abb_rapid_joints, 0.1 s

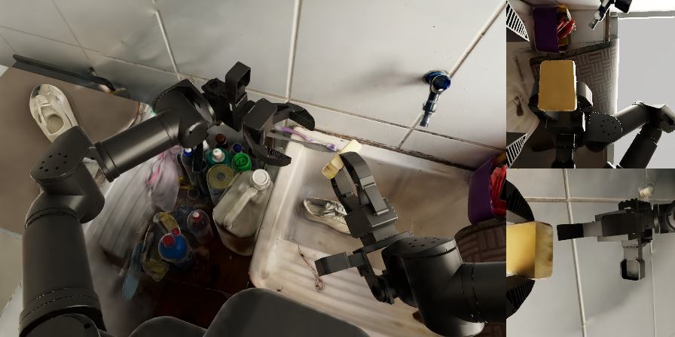R joints 46 -149 -26 -145 -45 31 -74, 439 -34 197, 78 62 10, -3 -13 99, 56. L joints 110 135 103 -80 74 -8 -72, 462 35 180, -27 -96 3, -96 27 0, 93. Camera 106 32 751, 43 15 -89, 32 -95 0
T_ROB_R: MoveAbsJ [46.3,-148.6,-26.4,-144.8,-44.7,30.8,-74.3], vmax, fine, tool0;
T_ROB_R: g_MoveTo 56.2;
T_ROB_L: MoveAbsJ [110.3,134.8,103.1,-79.6,74.2,-8.4,-72.2], vmax, fine, tool0;
T_ROB_L: g_MoveTo 92.9;

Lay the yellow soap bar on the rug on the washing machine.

T_ROB_R: MoveAbsJ [48.3,-147.7,-25.5,-142.6,-38.3,29.1,-72.5], vmax, fine, tool0;
T_ROB_R: g_MoveTo 15.4;
T_ROB_L: MoveAbsJ [111.8,135.4,104.2,-78.0,77.1,-9.8,-74.5], vmax, fine, tool0;
T_ROB_L: g_MoveTo 93.3;
